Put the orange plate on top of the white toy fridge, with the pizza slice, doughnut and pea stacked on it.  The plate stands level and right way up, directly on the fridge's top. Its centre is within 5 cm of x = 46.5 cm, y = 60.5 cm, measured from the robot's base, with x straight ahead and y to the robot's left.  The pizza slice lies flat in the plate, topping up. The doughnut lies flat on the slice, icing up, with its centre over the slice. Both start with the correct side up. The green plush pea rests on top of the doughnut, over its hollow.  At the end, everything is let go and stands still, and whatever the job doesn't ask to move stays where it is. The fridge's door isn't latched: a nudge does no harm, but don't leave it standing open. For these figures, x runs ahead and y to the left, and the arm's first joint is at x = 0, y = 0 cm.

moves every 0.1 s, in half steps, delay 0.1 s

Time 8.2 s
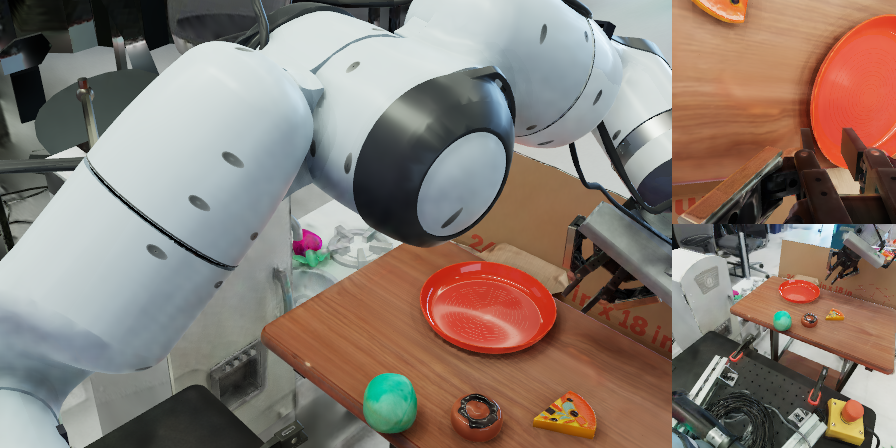C534 R574669454465590525426457552026e504565375

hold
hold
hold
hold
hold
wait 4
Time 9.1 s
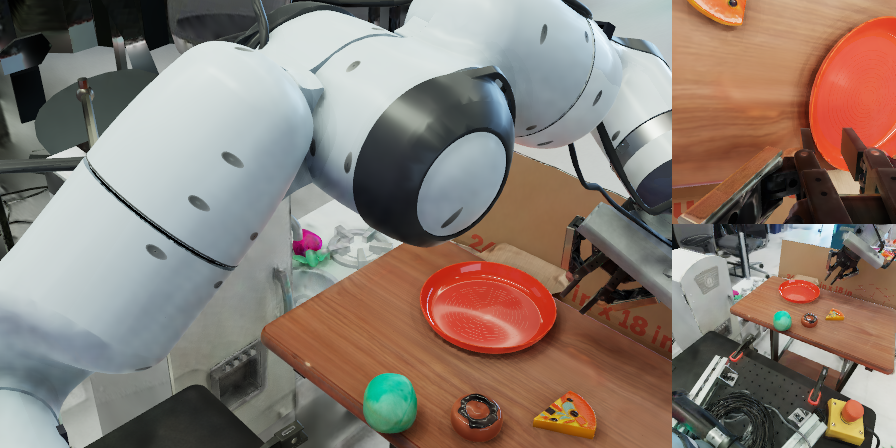C534 R573669454465590525426457552026e504564375

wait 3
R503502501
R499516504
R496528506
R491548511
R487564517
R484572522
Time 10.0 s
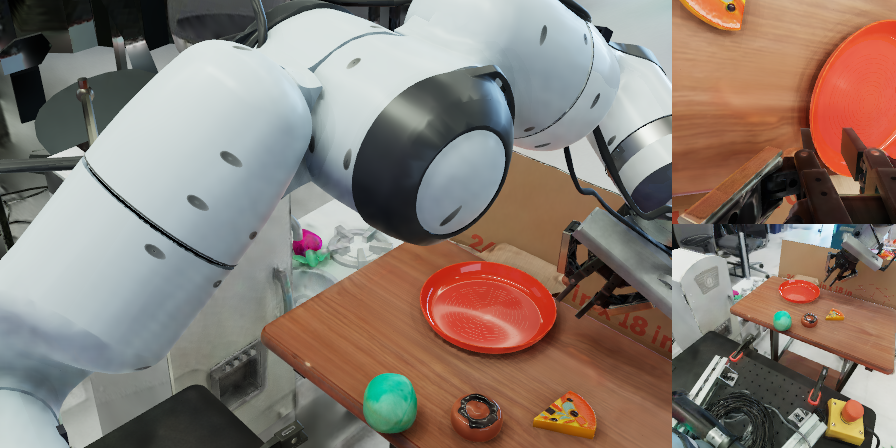C534 R572672453464590525427457553026e503565375

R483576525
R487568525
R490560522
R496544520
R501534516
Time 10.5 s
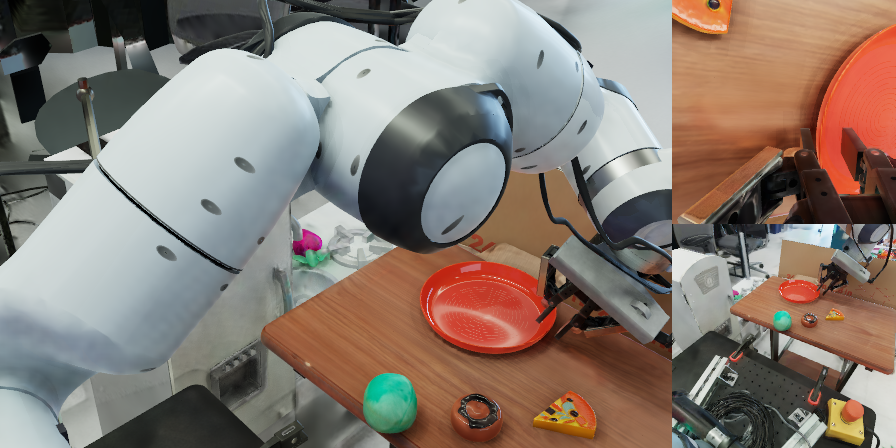C534 R567683456464590524427457553026e504568377

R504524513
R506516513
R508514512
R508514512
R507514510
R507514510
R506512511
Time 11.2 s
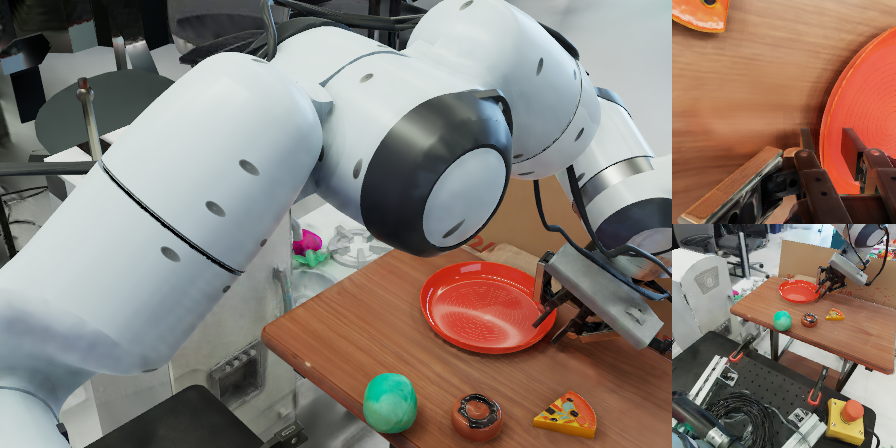C534 R567685456465590525427457552026e504569378

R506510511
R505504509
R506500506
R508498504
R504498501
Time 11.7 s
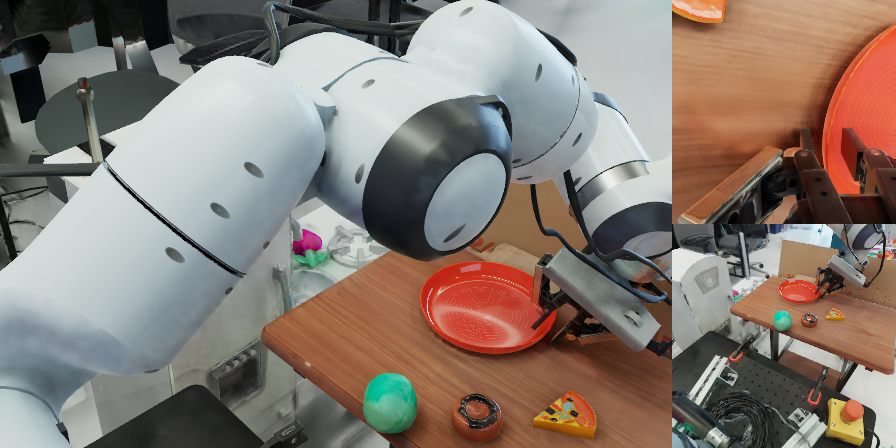C534 R568686458465590525426457552026e504570378

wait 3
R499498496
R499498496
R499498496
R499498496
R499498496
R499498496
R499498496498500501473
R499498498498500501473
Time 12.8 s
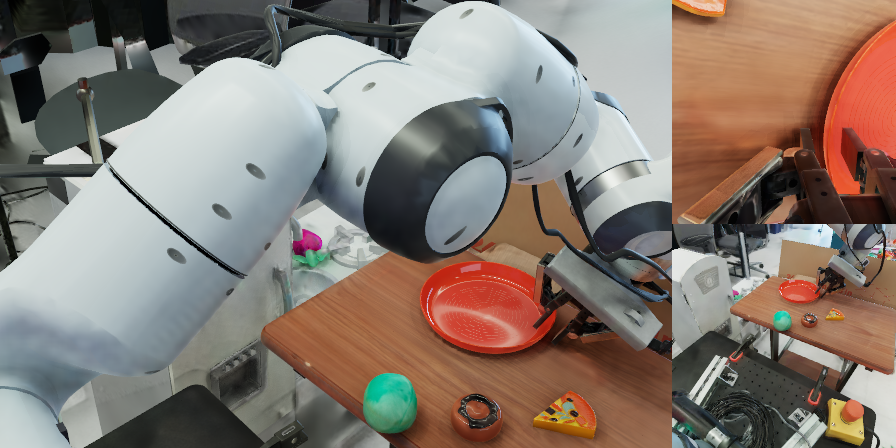C534 R568686458465590525426457552023e504570378

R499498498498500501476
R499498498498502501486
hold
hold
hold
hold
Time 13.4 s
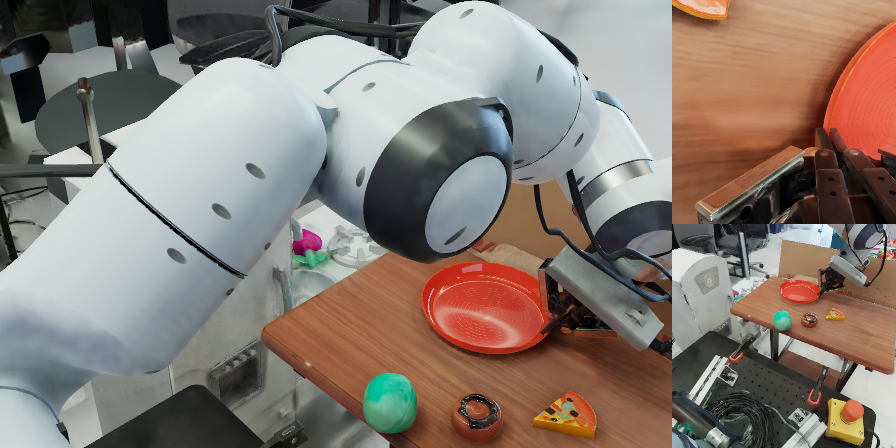C534 R568686457465590525426457552003e504570378

hold
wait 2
R498486501
R498474501
R498446501
R498420501
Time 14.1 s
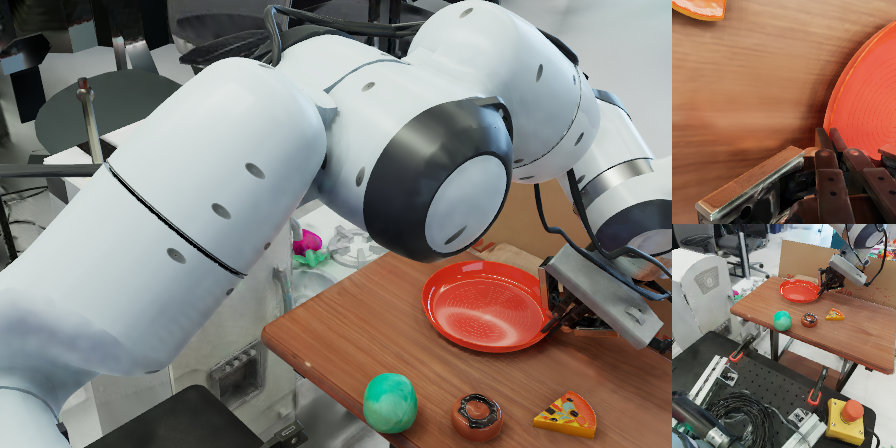C534 R568684458465590525427457553003e504569378

R497398499
R496388495
R498402492
R496420489
R496454487
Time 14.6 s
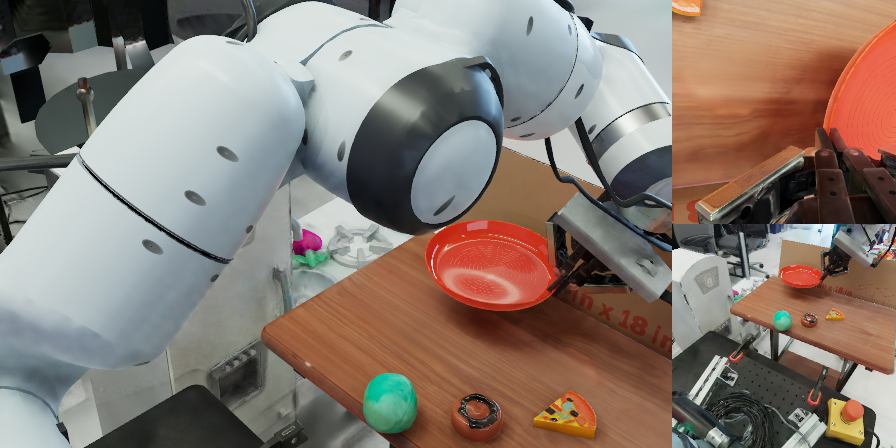C534 R568666459465590526427456553003e502563376

R495480485
R495498485
R496504487
R496504487
R496504487
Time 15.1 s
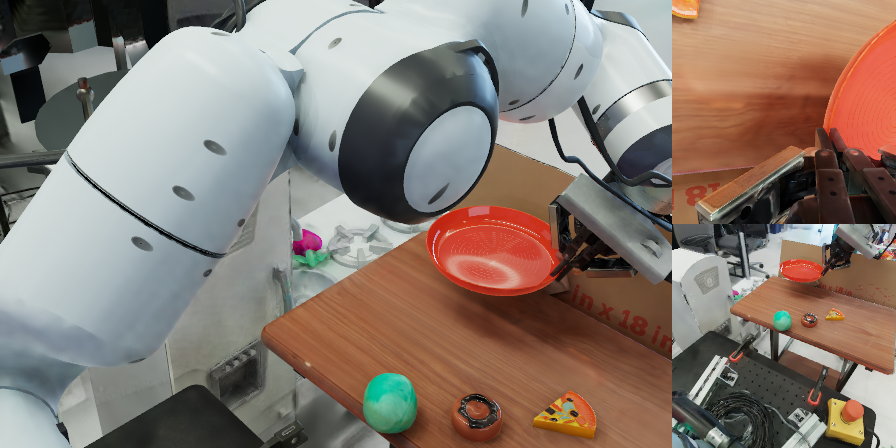C534 R568664459465590526427456553003e501561375

R496502489
R498500492
R498496494
R499494498
R499494498
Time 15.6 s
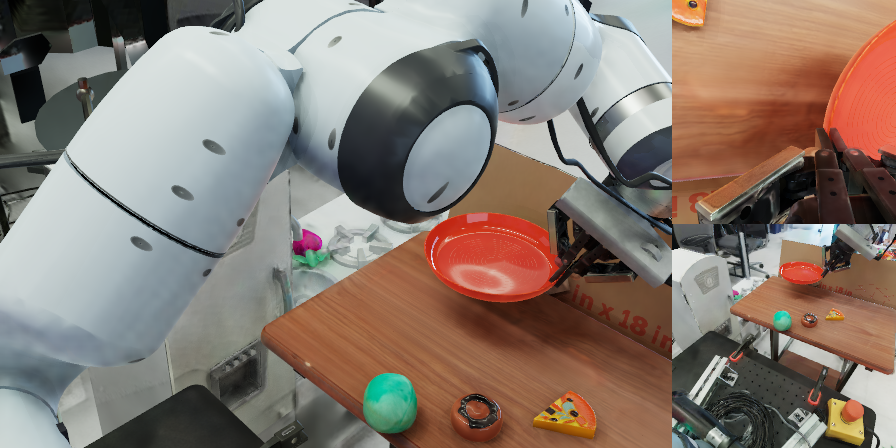C534 R568664458465590524427457553003e500560375

hold
hold
R503504501
R505504503
R503504503
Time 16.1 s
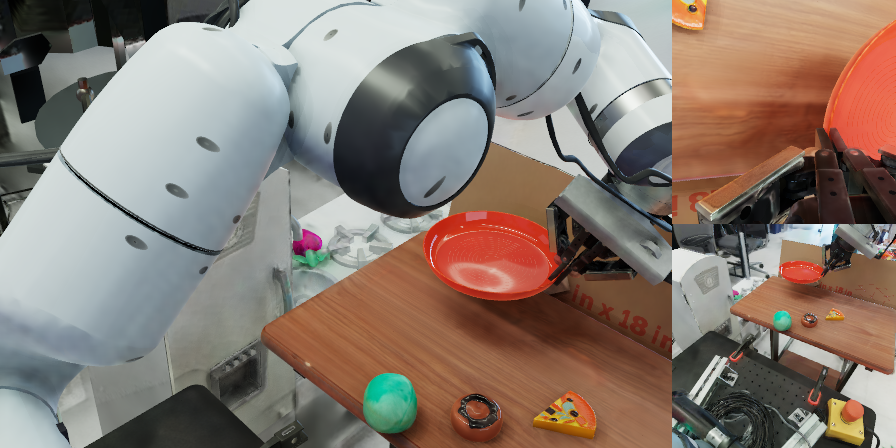C534 R568663457465590524427457553003e500559375

R503502503
R503502503
R503502503
hold
R489498510500498500497
R475494519500496500497
R447484536500492500497
R421474549500490500497
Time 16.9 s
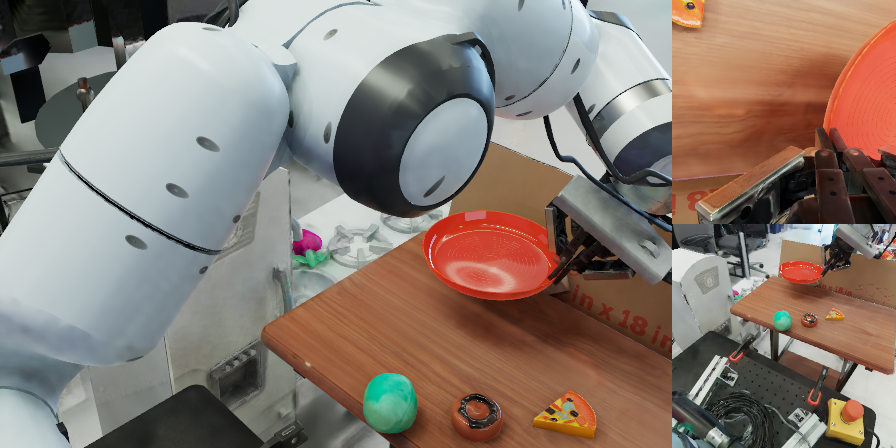C534 R566663459465590524426457552003e498558376

R389462565499488498497
R368452572499486498497
R353446577499484498497
R348444576497484499497
R348446574497484499497
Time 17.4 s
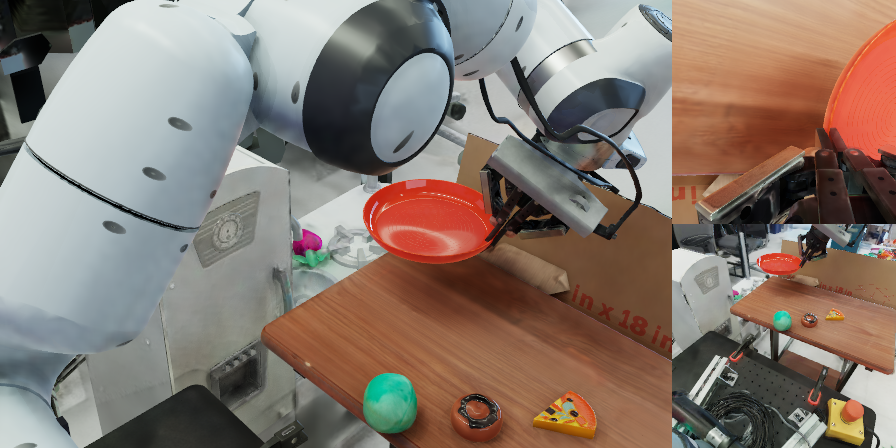C534 R543656475462590521421457544003e491553379

R351448571497484499497
R353454573499484498497
R356460574499484498497
R356468576499484498497
R357474578499484498497
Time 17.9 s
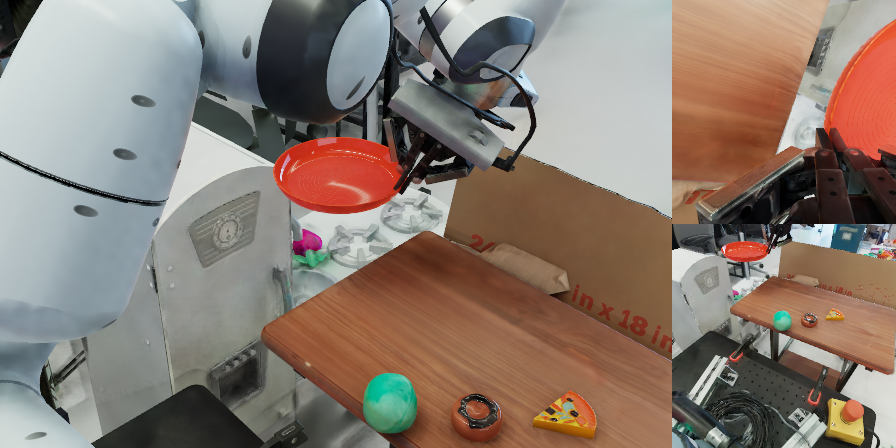C534 R514648490460590516417457535003e480548383

R356482580499484498497
R357486584500484500497
R359490590500484500497
R363492597500484500497
R366498604500486500497
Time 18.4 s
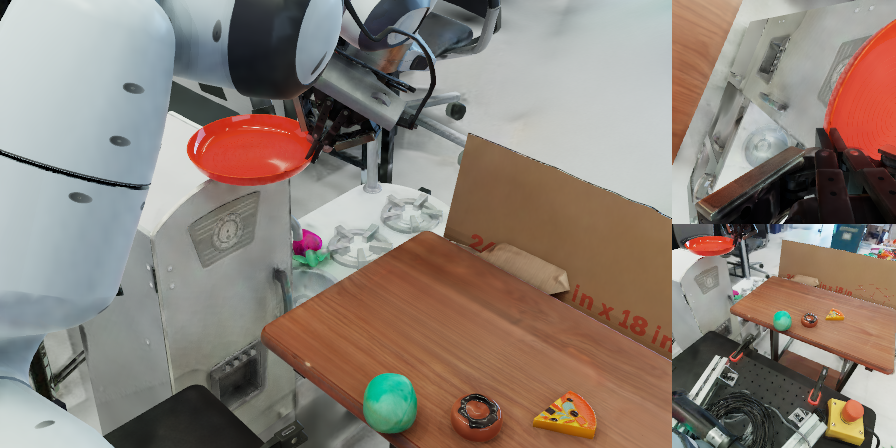C534 R484645504459591511413458525003e472549389

R365504609500484500497
R369508608499484503497
R374510604499484503497
R396524588497488503497
R417536575497490503497
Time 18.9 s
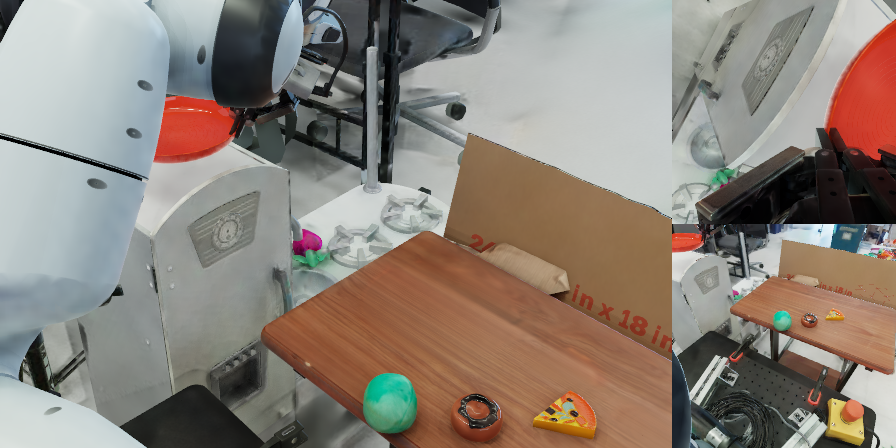C534 R457645521460591508410459515003e465557398

R450560554497494503497
R475578540497496505497
R494572527
R505558522
R505534522
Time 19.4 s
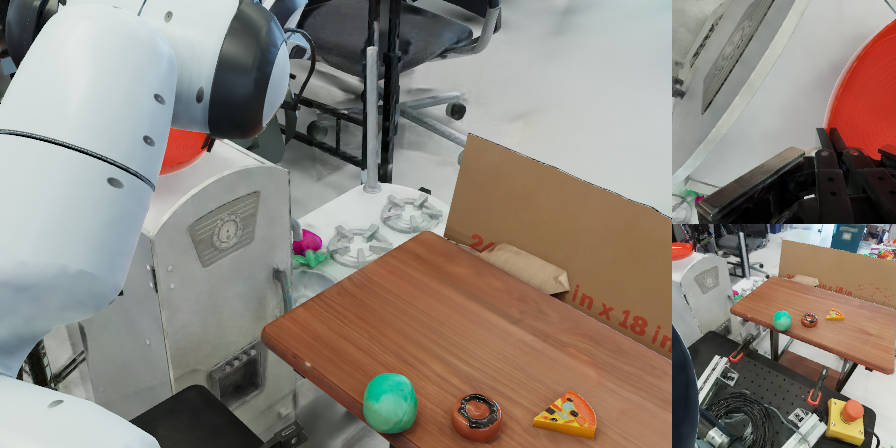C534 R450657525459591505410458514003e463566405

R504514520
R504502518
R501498516
R500498515
R499502511
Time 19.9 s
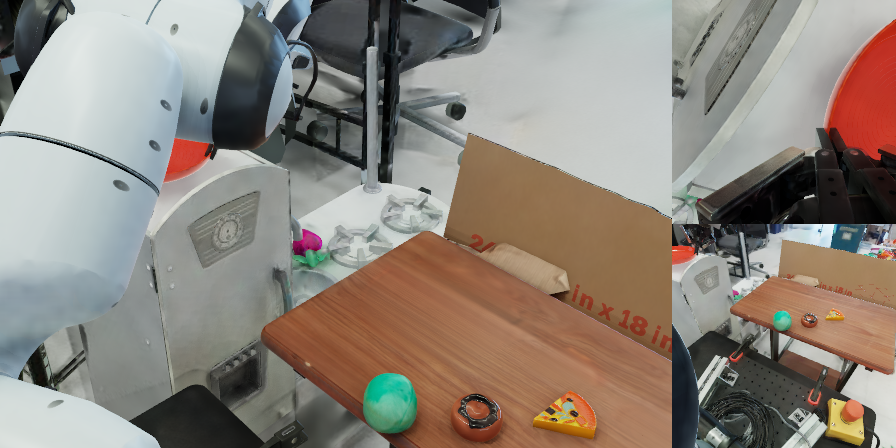C534 R451658527458591506410458514003e463569406

R500504506
R499504503
hold
R499498496
R499496496
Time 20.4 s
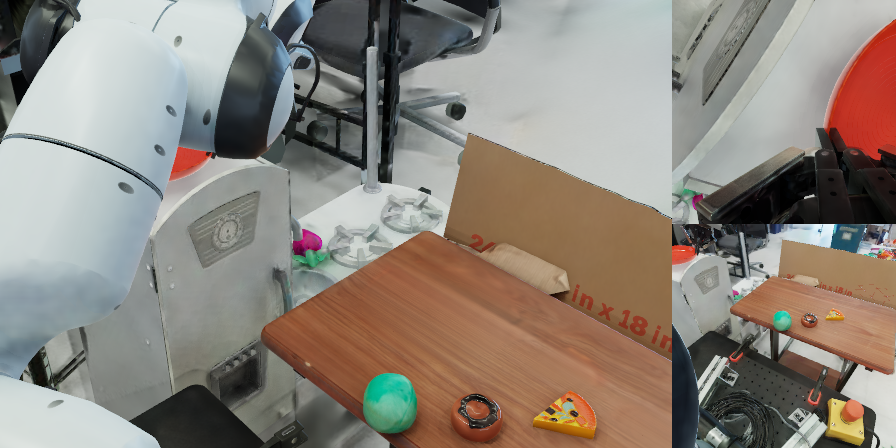C534 R451659528458590506411457513003e463571407

R499496496
R499498496
R501500496
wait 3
R501512496
R501526496
R501536496
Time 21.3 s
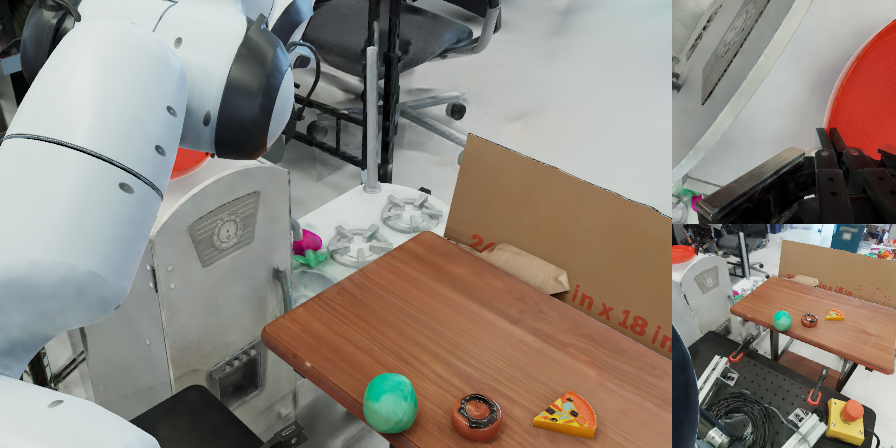C534 R451659528457590506411457513003e463572408

R501544496
R502538499
R503530503
R504520505
R504512505
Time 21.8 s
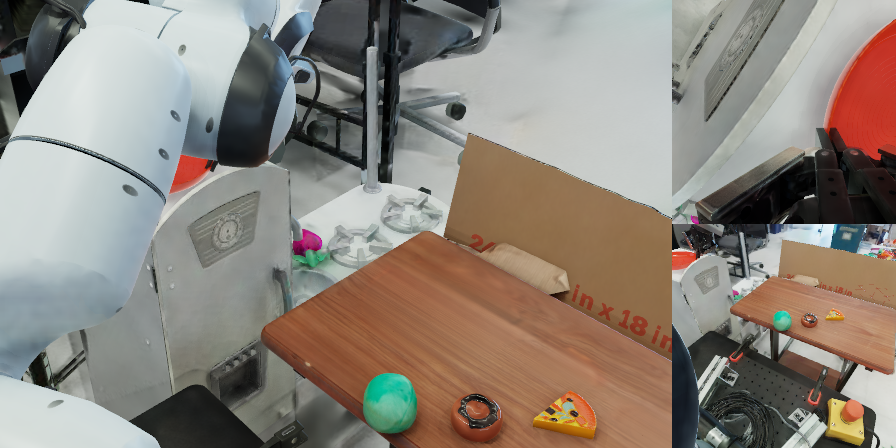C534 R450665527457590504411457513003e464574408

R504508505
R504506505
R504506505
R504506505
R503506503
R502504499
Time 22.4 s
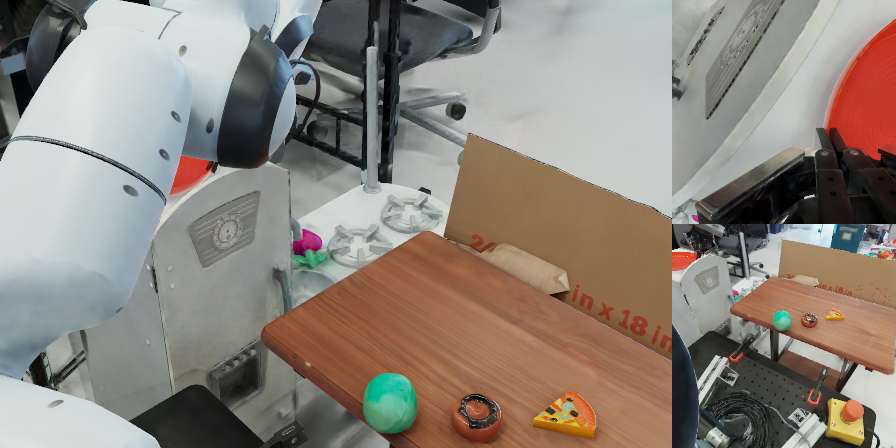C534 R451665528457590505411457513003e464574408

hold
hold
hold
hold
hold
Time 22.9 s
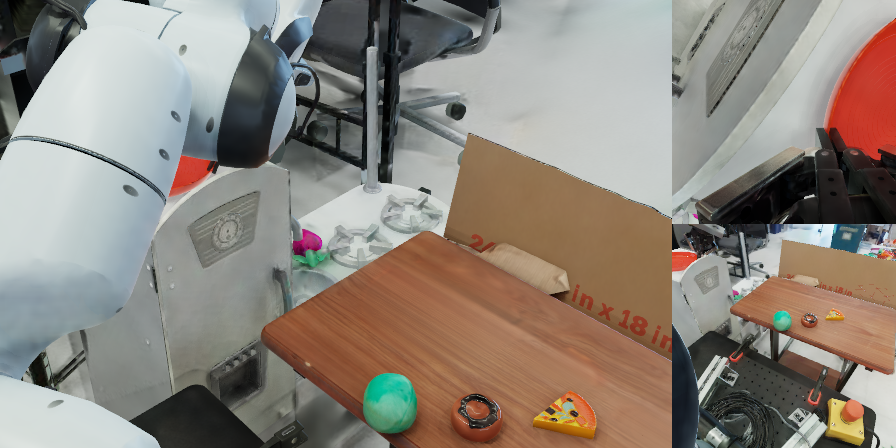C534 R451666528458590506410457513003e464574408

hold
hold
hold
hold
hold
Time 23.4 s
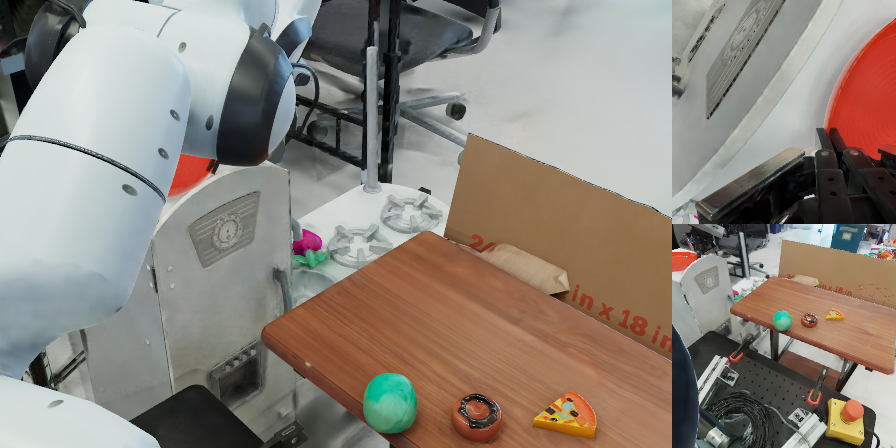C534 R451666528458590506410457513003e464573408

hold
R500500500500500500514
R500500500500500500514
R500498500500500500512
R499496503
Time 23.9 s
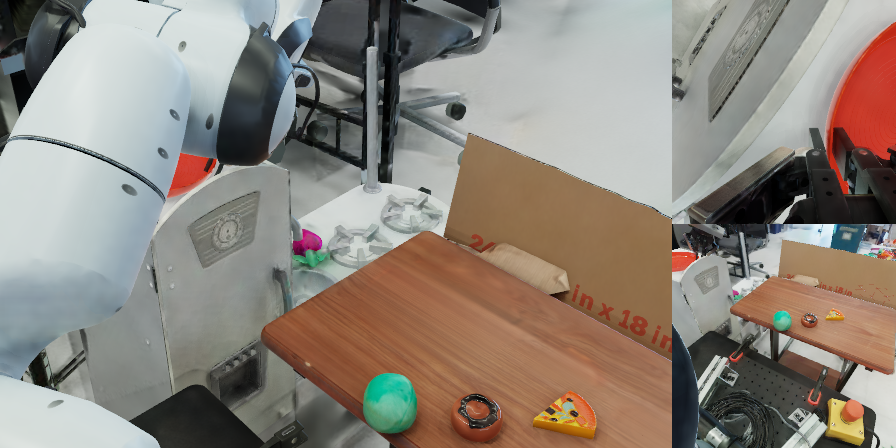C534 R451666527458591505410458513017e464573408

R501478504
R505462503
R507430502
R506404500
R512396486496502499505
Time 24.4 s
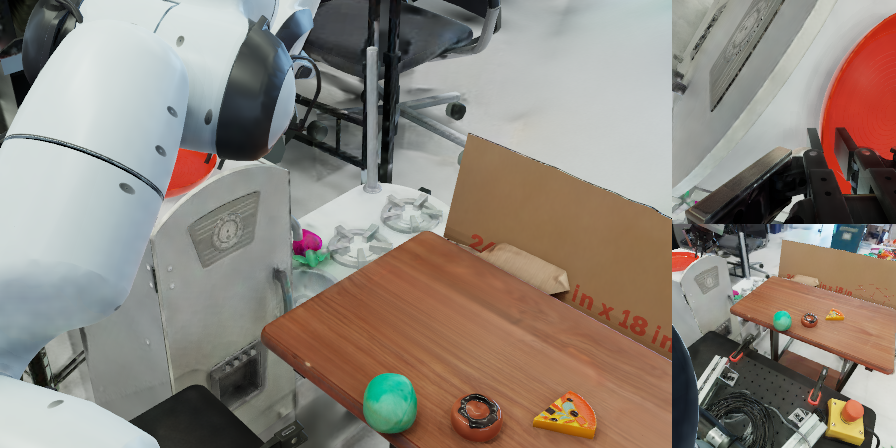C534 R452660528459591507410458512016e464570406

R518398477496506499505
R537428452492512496524
R556460425492516494520
R578488389489522491540
R594500367490526489534
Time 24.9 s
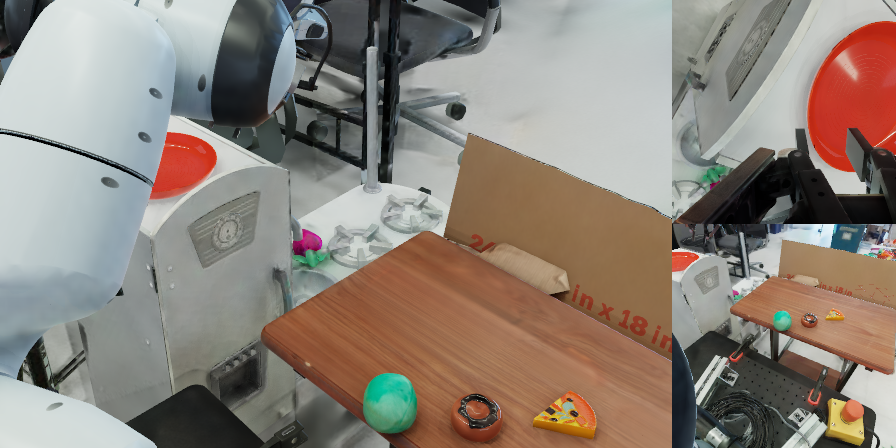C534 R460646521462592507409462518043e465558399

R604506355489528487540
R605506350491530486535
R606510354494530487525
R606514361494528487516
R609520368494526487507
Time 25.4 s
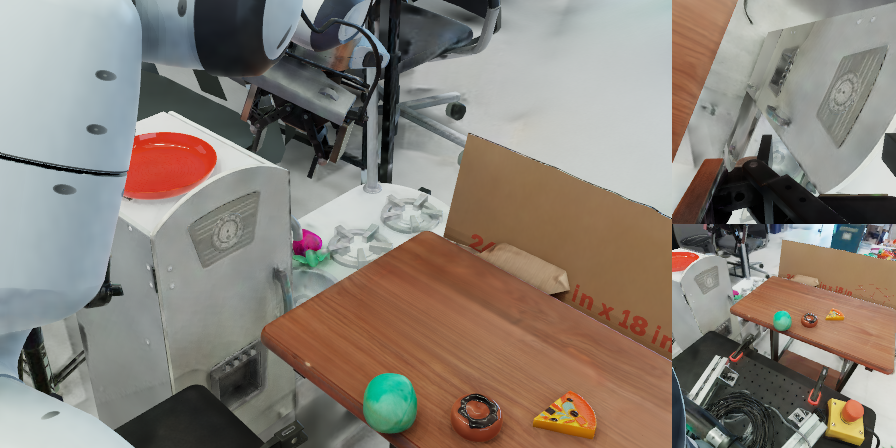C534 R485650495472596506411471535087e467543385

R610524378496524489500
R614526385496522487500
R616528391498518486500
R619528394498516486500
R622528396497516484500
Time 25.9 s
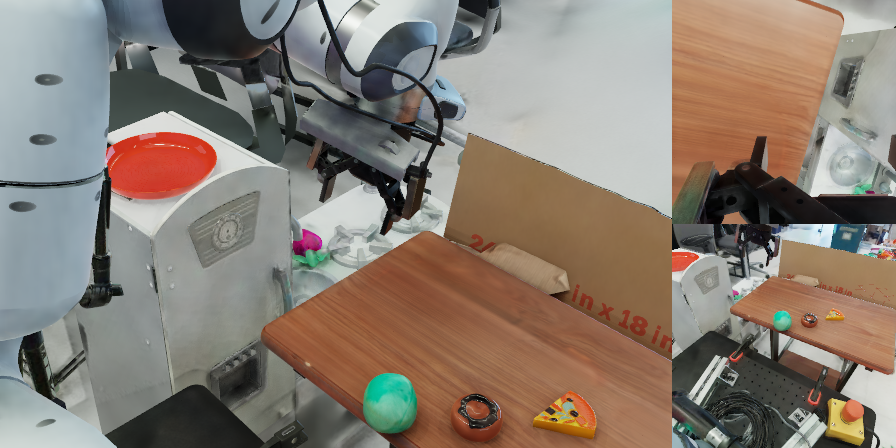C534 R509656471479598506417479551087e469537375

R622526397495516485500
R624526401495514485500
R624526403495514485500
R627526406495514485500
R629526406495514485500
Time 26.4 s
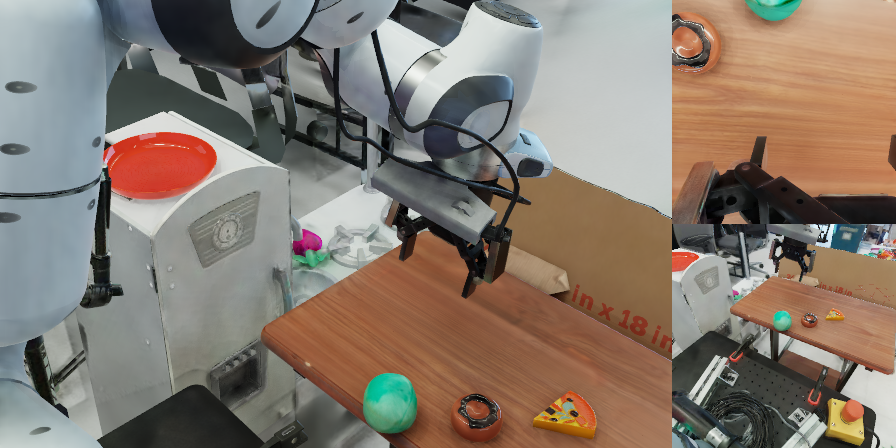C534 R534663448487599504424487563087e473535369

R632528407494514483500
R630530414495512485500
R629534418495512485500
R614534436496510487500
R604532450494508487500
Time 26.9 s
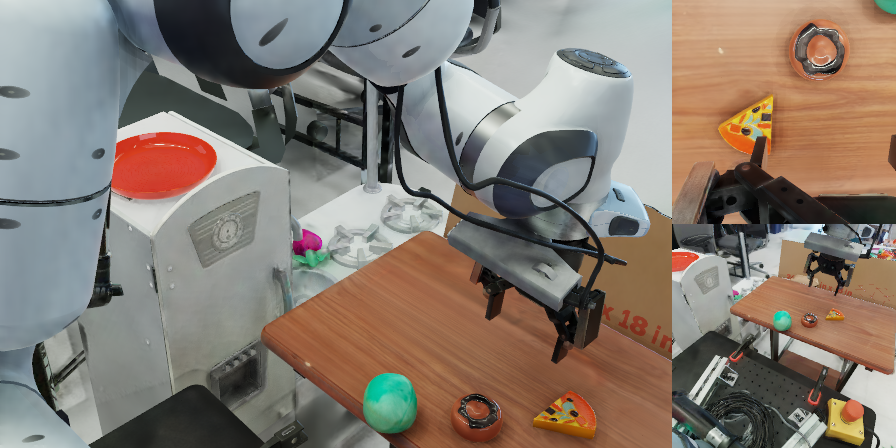C534 R557667426495600502432495573087e479536366

R578526475495502491500
R561518495498500492500
R545512515498496494500
R535506524498494494500
R529504531498492494500
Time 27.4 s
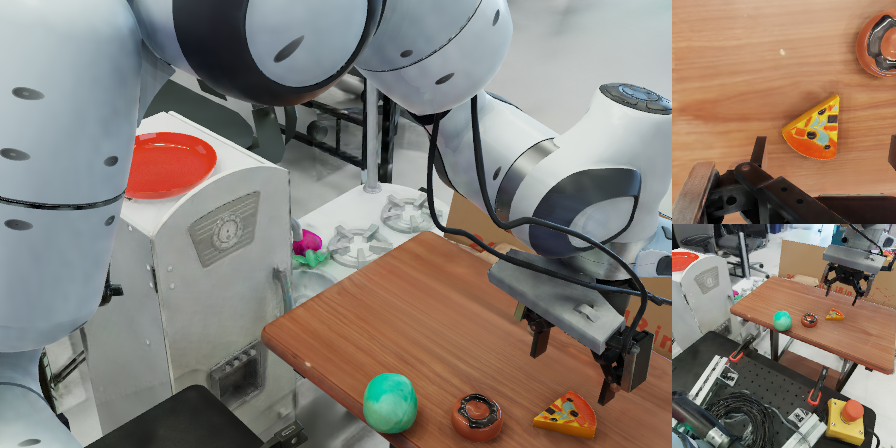C534 R564670418498600500436498577087e482538366

R527504531498492494500
R526504529499494496500
R524506530499494496500
R522504529499494496500
R516504524
